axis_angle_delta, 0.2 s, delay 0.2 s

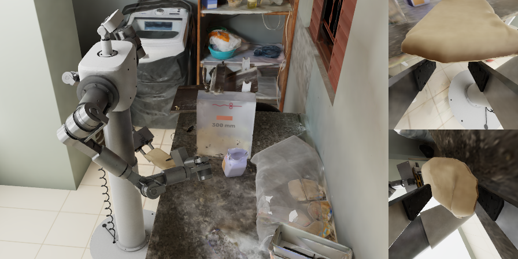R 250 49 56, -56 54 -62, 43 -45 -78, 72. L 126 170 14, 69 -45 -57, -55 -84 0, 55. Camera 537 -1562 1411, -8 82 -56, 99 10 0

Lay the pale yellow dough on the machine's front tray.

right position: -1.8 6.2 1.8; rotation: 0.64 0.74 0.20 8.3; gripper: 7.3
left position: -2.6 5.4 0.7; rotation: -0.39 -0.80 0.46 6.1; gripper: 5.5
